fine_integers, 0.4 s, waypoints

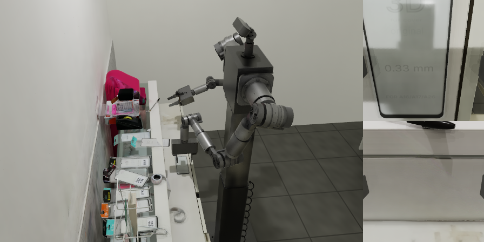R 366 -413 211, 93 1 -37, 2 -100 1, 80. L 316 -10 38, 0 -6 -100, -100 1 0, 80. Camera 495 1559 1407, -9 -82 -56, -99 10 0
36627,-41313,21117,-25977,-351,-17629,7986,31567,-991,3841,21841,-21969,629,7953

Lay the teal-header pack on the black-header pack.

36502,-41205,20898,-25972,-320,-17603,7986,31473,-565,19493,24295,-19333,669,8000
